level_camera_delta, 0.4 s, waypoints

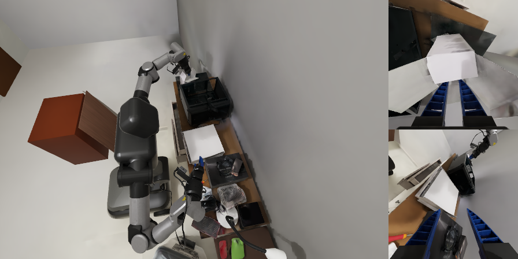R 23 898 308, 10 44 89, 41 -84 36, 66. L -53 946 1136, 22 94 25, -49 -12 87, 24. Camera 1120, 0 86 51, 100 0 0

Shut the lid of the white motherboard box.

R500500500500500500499 L475426485501500499501
